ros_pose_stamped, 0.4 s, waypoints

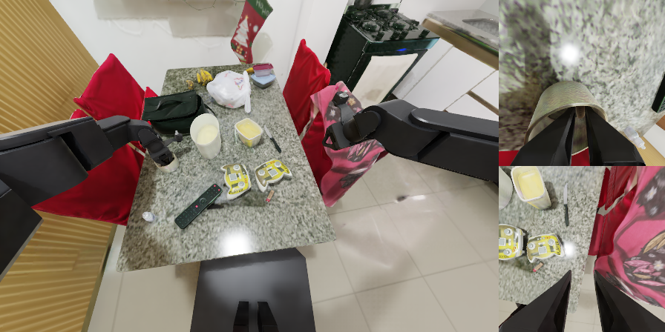R 539 -218 218, 39 14 -91, 34 -94 1, 34. L 565 370 22, -21 -18 -96, -73 -62 28, 14. Base. Camera 218 24 594, 52 1 -86, 2 -100 0
right_pose: {position: {x: 0.5386, y: -0.2181, z: 0.2178}, orientation: {x: -0.962, y: -0.170, z: -0.209, w: 0.033}}
right_gripper: {position: 0.0341}
left_pose: {position: {x: 0.5649, y: 0.3701, z: 0.0218}, orientation: {x: 0.898, y: -0.417, z: -0.057, w: 0.127}}
left_gripper: {position: 0.0143}
base: {forward: 0.0000, left: 0.0000, turn_left: 0.000}

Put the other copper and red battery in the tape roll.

right_pose: {position: {x: 0.5387, y: -0.2181, z: 0.2177}, orientation: {x: -0.962, y: -0.171, z: -0.210, w: 0.033}}
right_gripper: {position: 0.0356}
left_pose: {position: {x: 0.5641, y: 0.3720, z: 0.0213}, orientation: {x: 0.898, y: -0.417, z: -0.057, w: 0.127}}
left_gripper: {position: 0.0280}
